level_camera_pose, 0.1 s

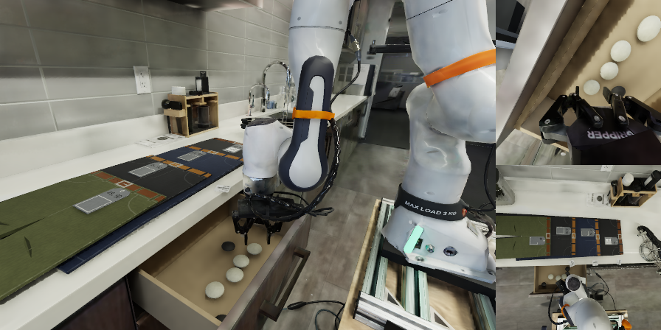R 43 457 555, 2 100 0, -100 2 -7, 60. Camera 523, 1 37 93, 100 -3 0
R511614389502600500400502493060

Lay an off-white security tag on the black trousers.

R510622389501600500400501493059
